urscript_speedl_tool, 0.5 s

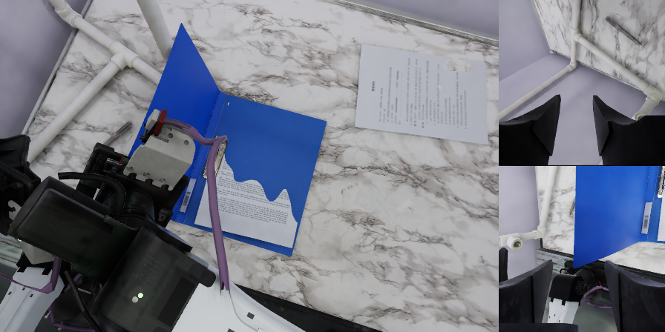R -184 497 85, -27 71 65, 82 52 -23, 67. L -310 469 129, 34 71 62, -33 71 -63, 41. Camera 748, 0 97 24, 100 0 0

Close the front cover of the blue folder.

speedl(in_tool([-0.008, 0.019, 0.062, -0.02, -0.01, -0.03]), a=5) # right
rq_move(112) # right
speedl(in_tool([0.000, 0.000, 0.000, 0.00, 0.00, 0.00]), a=5) # left
rq_move(142) # left
